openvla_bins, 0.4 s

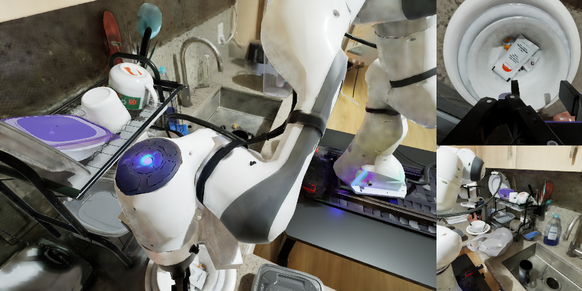R -74 266 460, 0 73 69, 18 68 -71, 50. Camera 797, 0 -73 -69

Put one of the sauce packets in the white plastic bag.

129 134 147 129 178 175 144
